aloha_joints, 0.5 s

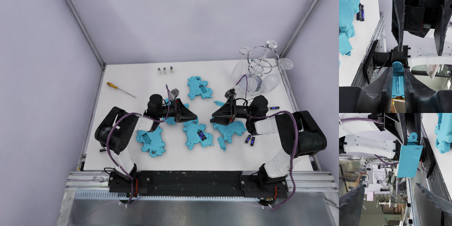R joints 10 97 29 70 -75 87, 249 -83 181, 8 100 1, 6 1 -100, 57. L joints -26 101 37 53 55 -79, 267 4 152, 15 -98 -11, -1 -11 99, 13. Camera -152 50 934, 48 8 -87, 4 -100 -6
[-0.445, 1.758, 0.639, 0.927, 0.966, -1.380, 0.14, 0.167, 1.688, 0.499, 1.218, -1.309, 1.518, 0.66]

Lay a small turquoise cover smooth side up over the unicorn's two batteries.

[-0.487, 1.832, 0.714, 1.109, 0.968, -1.498, 0.00, 0.167, 1.688, 0.499, 1.218, -1.309, 1.518, 0.67]
